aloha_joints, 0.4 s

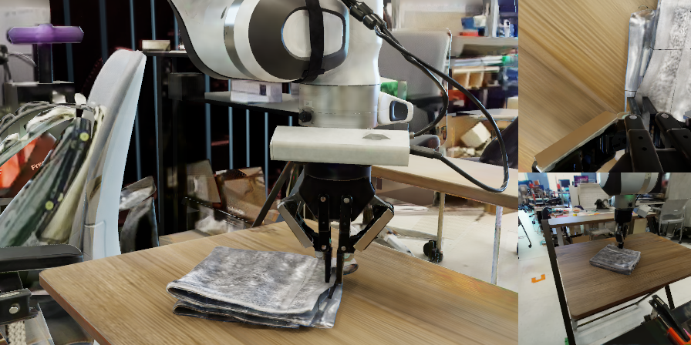R joints 13 47 -9 -95 10 141 -47, 676 60 32, 0 0 -100, -71 70 0, 9. Camera 213 -483 296, 54 82 -20, 83 -55 0
[0.227, 0.815, -0.157, -1.655, 0.181, 2.458, -0.813, 0.10]

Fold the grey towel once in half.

[0.227, 0.806, -0.156, -1.668, 0.184, 2.458, -0.817, 0.00]
